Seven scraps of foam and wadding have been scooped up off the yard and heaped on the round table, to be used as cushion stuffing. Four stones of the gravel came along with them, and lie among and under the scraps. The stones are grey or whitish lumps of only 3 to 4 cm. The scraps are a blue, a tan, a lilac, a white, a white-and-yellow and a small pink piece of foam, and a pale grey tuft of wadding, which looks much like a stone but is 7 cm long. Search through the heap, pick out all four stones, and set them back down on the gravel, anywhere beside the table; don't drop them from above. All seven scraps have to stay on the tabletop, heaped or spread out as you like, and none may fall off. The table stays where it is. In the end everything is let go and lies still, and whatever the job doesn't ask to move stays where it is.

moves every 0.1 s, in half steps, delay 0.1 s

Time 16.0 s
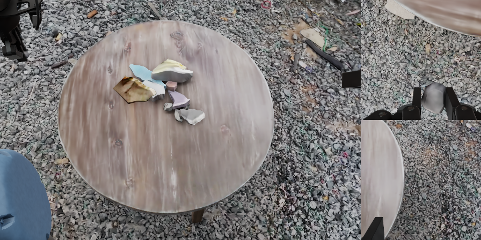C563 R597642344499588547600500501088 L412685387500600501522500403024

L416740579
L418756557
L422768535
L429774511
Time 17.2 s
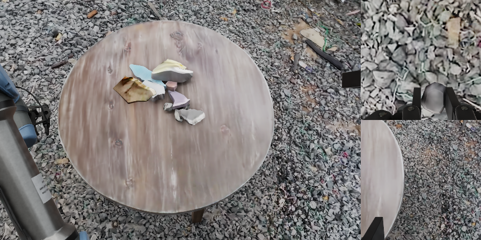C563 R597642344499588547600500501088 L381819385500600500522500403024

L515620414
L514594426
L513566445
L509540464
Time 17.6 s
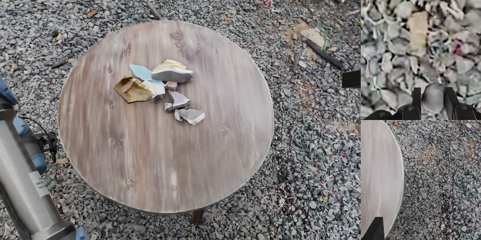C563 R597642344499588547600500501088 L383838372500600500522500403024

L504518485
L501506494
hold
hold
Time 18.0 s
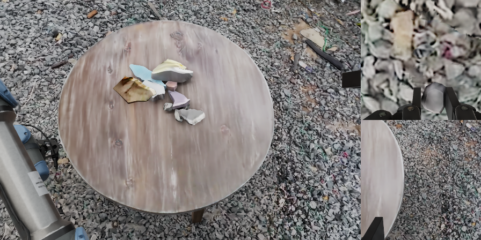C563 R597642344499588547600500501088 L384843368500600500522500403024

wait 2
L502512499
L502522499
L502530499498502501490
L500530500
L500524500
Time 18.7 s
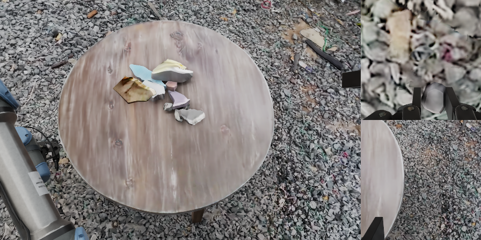C563 R597642344499588547600500501088 L384847367500600500522500402024

L500520500
L500508500500500500522
L500504500500500500522
L500498500500500500522
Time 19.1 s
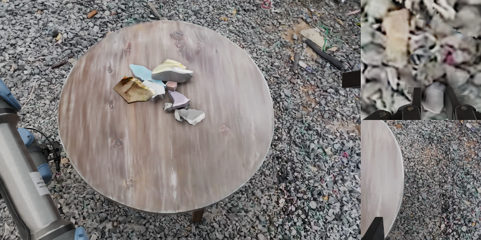C563 R597642344499588547600500501088 L384850367500600499522499402027

L500496503500500500514
L500470503
L500446503
L500404503
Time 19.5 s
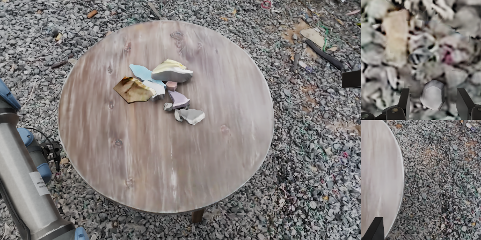C563 R597642344499588547600500501088 L384848367500600499522499402046

L500384503
L500364503
L500366503
L501364504501502502500
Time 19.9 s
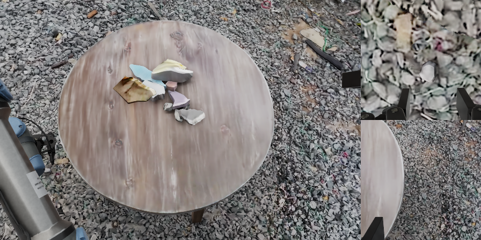C563 R597642344499588547600500501088 L384827367500600499522499402046

L501364504
L500364503500506500500
L497364502
L498364504500506500500
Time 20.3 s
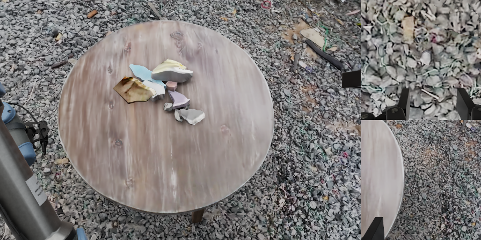C563 R597642344499588547600500501088 L384803367500600499520499402046

L500362503
L500364503501504502500
L500364503501504502500
L500364503500506500500
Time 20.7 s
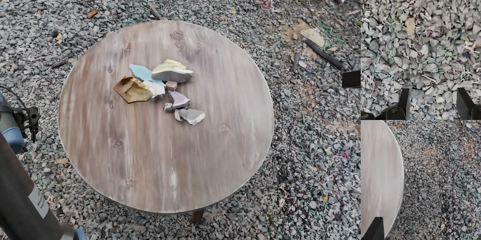C563 R597642344499588547600500501088 L384779367500600499517499402046

L501364502
L500364500500504500500
L500364503501504502500
L500362503
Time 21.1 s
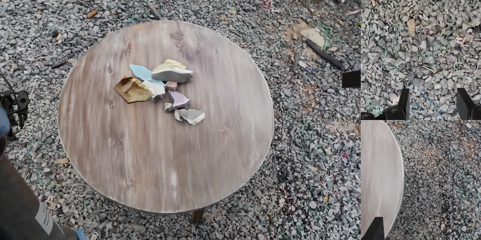C563 R597642344499588547600500501088 L384755367500600499515499401046

L498362504501504502500
L501362502500504500500
L504364502500506500500
L521366502500506500495
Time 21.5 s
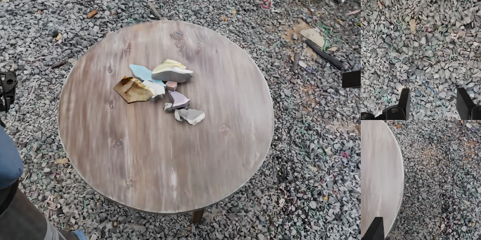C563 R597642344499588547600500501088 L385731368500600499512499401046

L536370502503506500495
L560378502503504500495
L573388503503504500500
L593402503
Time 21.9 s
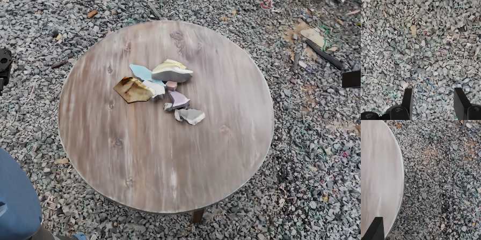C563 R597642344499588547600500501088 L392709368500600500509500400040

L601412505500504500500
L610422503
L613424504500504500500
L613428501
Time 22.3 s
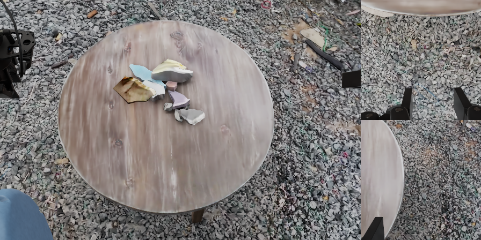C563 R597642344499588547600500501088 L410693368500600499507499400040

L613426501500504500500
L593440501
L574450502
L540474501
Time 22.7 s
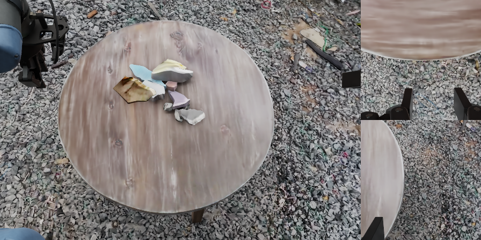C563 R597642344499588547600500501088 L429682369500600499505499400040

L517486500
hold
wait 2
L518504505
L565518520
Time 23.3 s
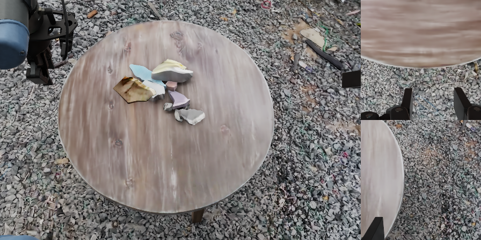C563 R597642344499588547600500501088 L432680369500600499505499400040

L633542536
L694564540
L738580526
L756586503
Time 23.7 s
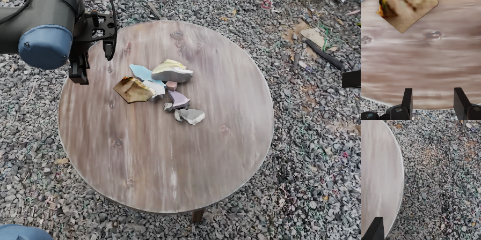C563 R597642344499588547600500501088 L457687374500600499505499400040

L749586482
L708574466
L640550470
L565524484
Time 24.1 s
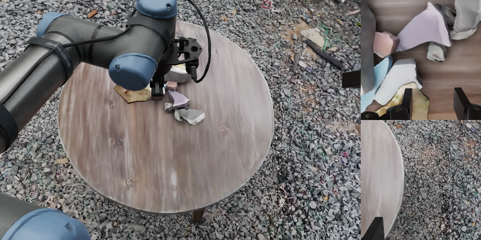C563 R597642344499588547600500501088 L498701371500600499505499400040

L515506497
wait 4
L500510500
L500520500
L499528498
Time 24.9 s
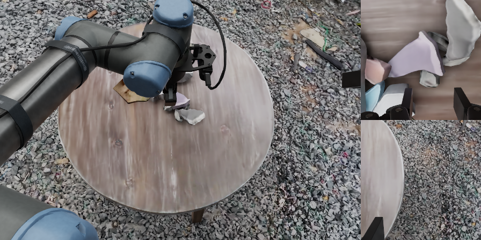C563 R597642344499588547600500501088 L503704370500600499505499400040

L499530498503500500500
L499530498
L497530500
L499528498
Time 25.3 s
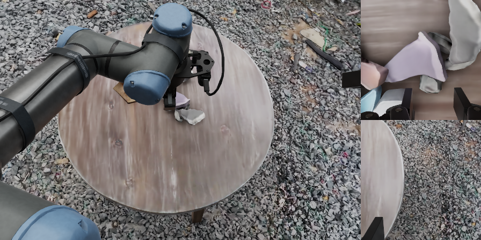C563 R597642344499588547600500501088 L503709370500600501505501400040

L500528500
L500530500
L500530500
L500526500
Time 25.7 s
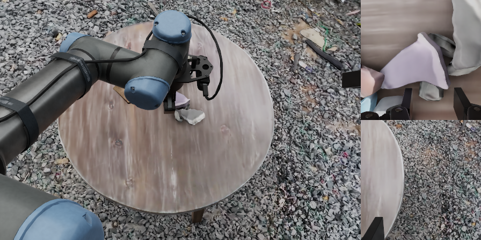C563 R597642344499588547600500501088 L503714370500600501505501400040

L500522500
L500514500498500501460
L500508500498500501460
L500502500500500500461
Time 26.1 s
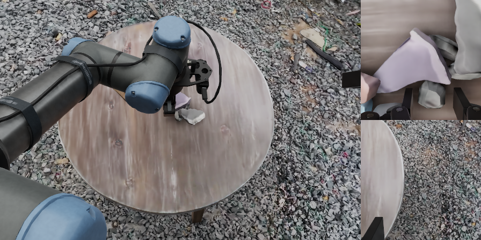C563 R597642344499588547600500501088 L503717370500600501505501400033

L500500500500500500475
L500500500500500500475
L500500500500500500475
L500478500
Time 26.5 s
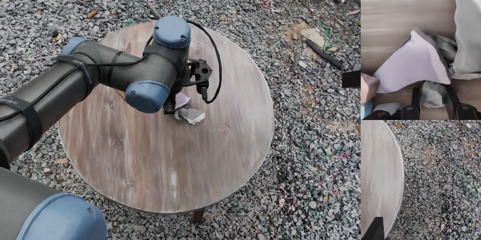C563 R597642344499588547600500501088 L503717370500600501505501400025

L500454500
L484420501
L466402504
L431404509
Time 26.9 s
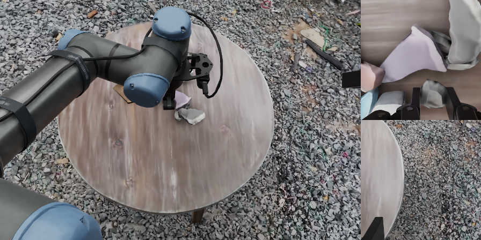C563 R597642344499588547600500501088 L501708370500600501505501400025

L409418513
L393430514
L392430513
L393430511
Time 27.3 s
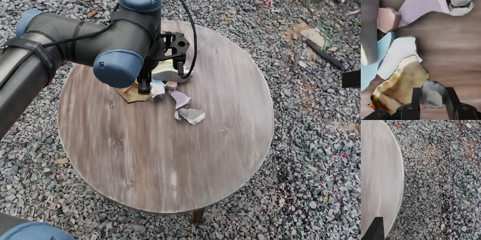C563 R597642344499588547600500501088 L485694372500600501505501400025

L392428513
L393428511
L392428513
L393428514
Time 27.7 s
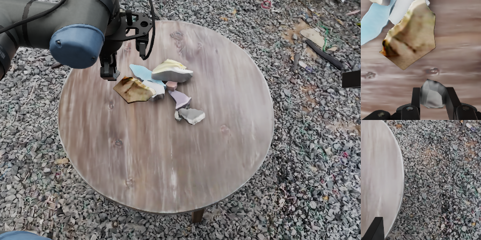C563 R597642344499588547600500501088 L466682374500600501505501400025

L393430514
L393428514
L393430511
L393428511
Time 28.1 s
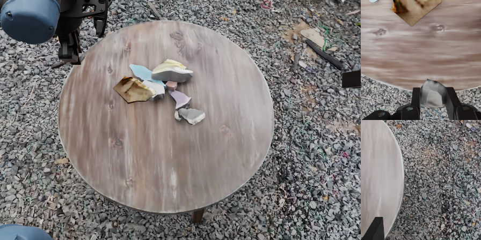C563 R597642344499588547600500501088 L446669377500600501505501400025

L393430511
L412442510
L431454507
L466478504
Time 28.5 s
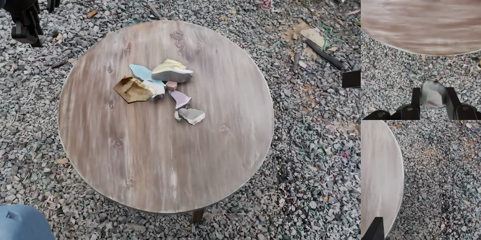C563 R597642344499588547600500501088 L429658379500600501505501400025

L484490501
L500500500
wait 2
L499506506
L491524521
L477554548
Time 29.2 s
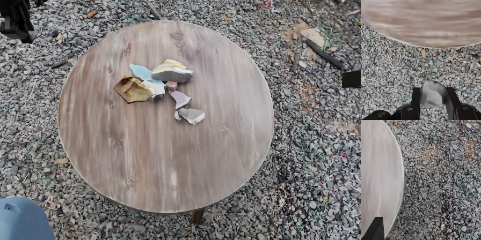C563 R597642344499588547600500501088 L425657380500600501505501400025

L463588572
L451622591
L441652600
L431682604
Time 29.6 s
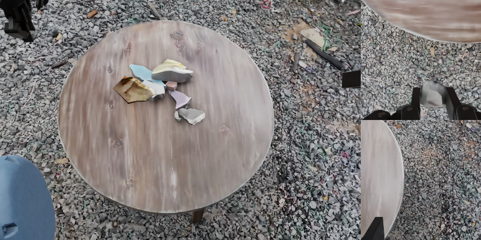C563 R597642344499588547600500501088 L420669390500600501505501400025

L425708602
L419734591
L418754575
L419770555
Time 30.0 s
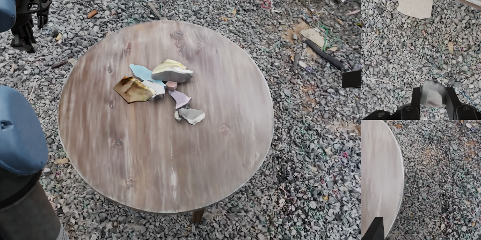C563 R597642344499588547600500501088 L405711411500600501505501400025

L423780532
L430784508
L437782483
L447774459
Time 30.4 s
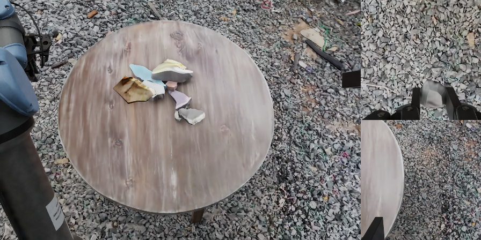C563 R597642344499588547600500501088 L392760416500600501505501400025

L457762439
L470744423
L481720413
L492694408
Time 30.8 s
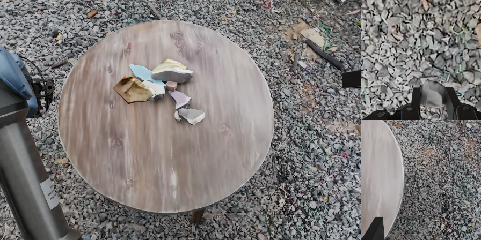C563 R597642344499588547600500501088 L384806406500600501505501400025

L499668408
L504640414497500500490
L506610425
L507578444
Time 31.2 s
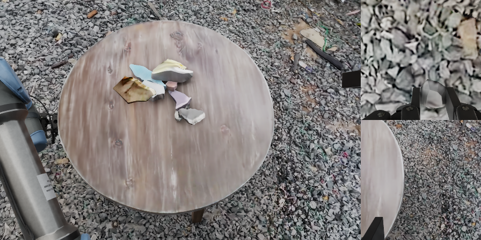C563 R597642344499588547600500501088 L384835390500600500505500400025

L505546465
L501520484
L501506494
hold
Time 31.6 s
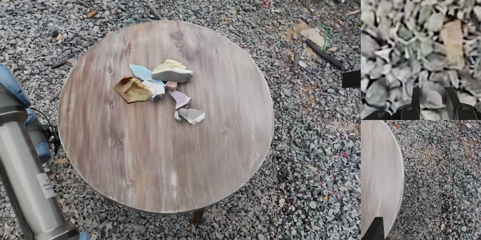C563 R597642344499588547600500501088 L384843385500600500505500400025

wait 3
L499510498
L499518498
L497526500
L498524501
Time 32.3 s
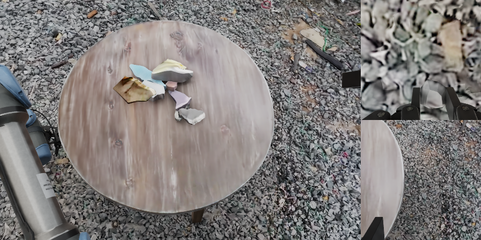C563 R597642344499588547600500501088 L385846384500600500505500400025

L498520501
L498516501
L498508501500500500522
L498504501500500500522
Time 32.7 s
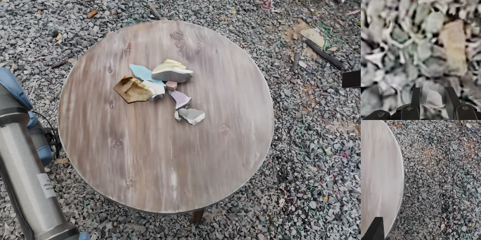C563 R597642344499588547600500501088 L384849384500600500505500400025

L498498501500500500522
L498496501500500500514
L498470501
L498446501
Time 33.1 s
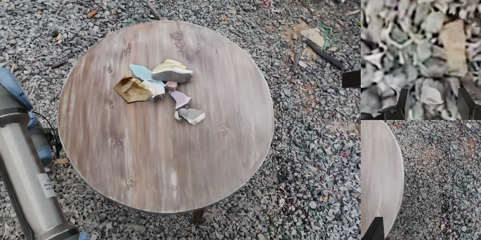C563 R597642344499588547600500501088 L384849384500600499505499400047

L498404504
L498384504
L498364504501494502500
L498364504501488502500
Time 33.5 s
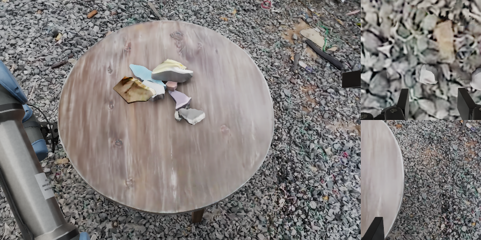C563 R597642344499588547600500501088 L384833383500600499505499400047

L498364504500476500500
L499364506500470500500
L501362504502464499500
L500362503503464500500
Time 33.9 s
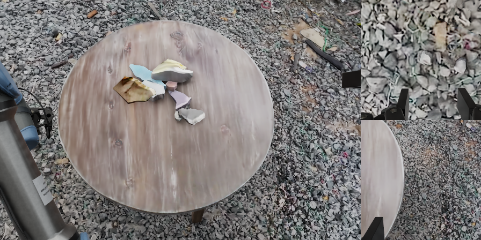C563 R597642344499588547600500501088 L384809384500600499520499402047

L500362503500462500500
L498364504500462500500
L500364503500462500500
L501364502501464502500
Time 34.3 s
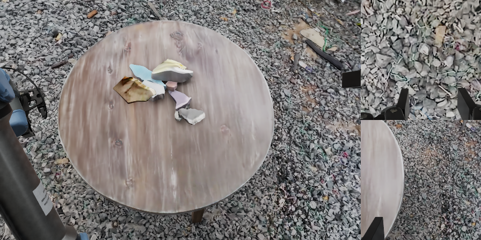C563 R597642344499588547600500501088 L384785384500600499542499409047

L498364501501462502500
L498364501501462502500
L500364500500462500500
L500362503500462500500
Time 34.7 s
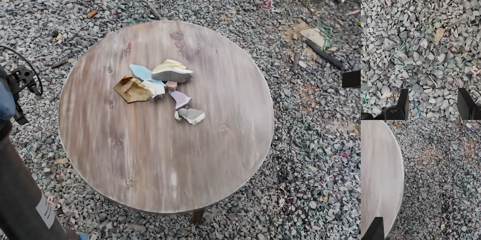C563 R597642344499588547600500501088 L384761384500600499562499422047

L500362503500462500500
L500362503503462500500
L501362502503464500500
L504362502503464500500
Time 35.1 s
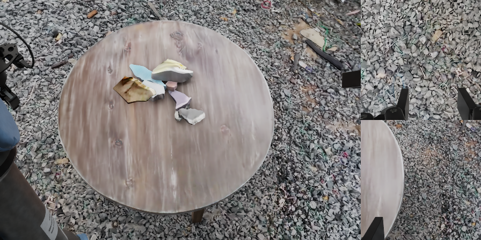C563 R597642344499588547600500501088 L384740384500600499577499436047

L519366499500462500500
L534370496500462500500
L558378491500462500500
L570386488501464502500
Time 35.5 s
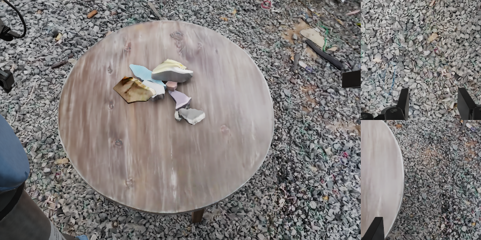C563 R597642344499588547600500501088 L388714383500600499591499459047

L592400484501462502495
L599410482501462502495
L608420480500462500495
L608424480500464500500
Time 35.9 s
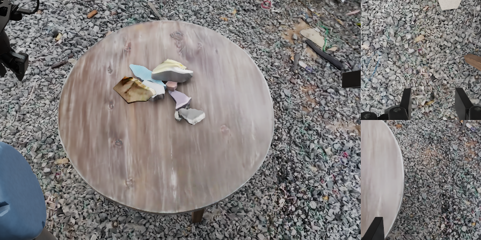C563 R597642344499588547600500501088 L404697380500600499598500481042

L611426481500470500500
L611426481503474500500
L592438482503486500500
L573450485503492500500
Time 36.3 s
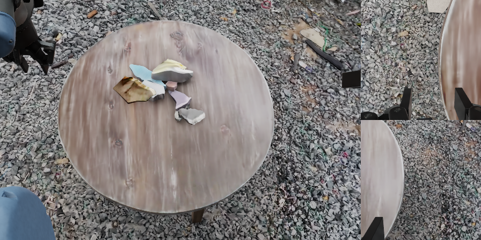C563 R597642344499588547600500501088 L424684377500600499600500499042

L539472492
L518486497
hold
hold
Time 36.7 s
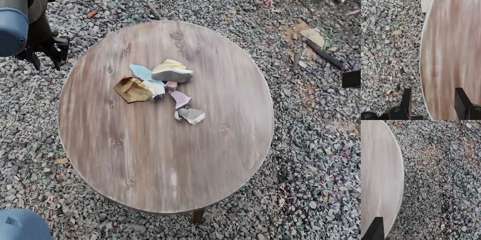C563 R597642344499588547600500501088 L431680375500600500600500501042

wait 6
L518506502
L569524508
L641548506
L705574496
L743586474
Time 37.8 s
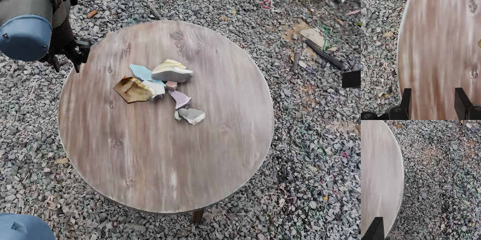C563 R597642344499588547600500501088 L446684376500600501600500502042

L753592450
L735586431
L691572427
L625548444
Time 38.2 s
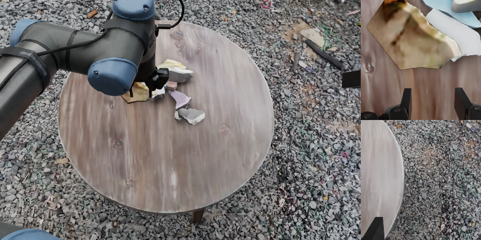C563 R597642344499588547600500501088 L489699367500600501600500502042

L556524473
L514508492
hold
hold
